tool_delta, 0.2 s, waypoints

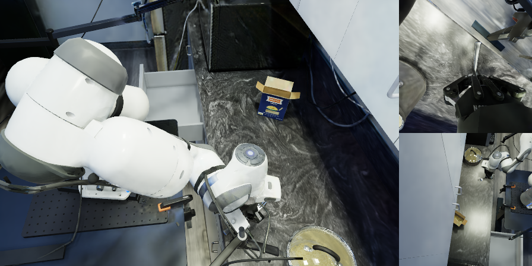R 145 854 403, 9 100 3, -62 3 78, 8. Camera 869, 0 75 66, 100 0 0

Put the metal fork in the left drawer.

R500501495500500500492
